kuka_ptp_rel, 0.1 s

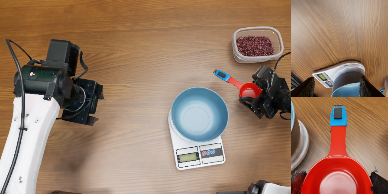R joints -25 86 46 -35 -43 -66, 309 -267 114, 49 52 -70, 74 -67 3, 63. L joints -8 81 75 -77 16 -84, 250 167 209, 8 -29 -95, 96 -25 16, 48. Camera 33 42 912, 33 0 -95, -4 -100 -1

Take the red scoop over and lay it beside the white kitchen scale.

R: PTP_REL {A1 -0.51, A2 0.81, A3 -0.73, A4 1.07, A5 0.03, A6 -0.21}
R: GRIP(55.8)
L: PTP_REL {A1 0.04, A2 0.02, A3 0.04, A4 0.02, A5 0.11, A6 0.16}
L: GRIP(48.0)
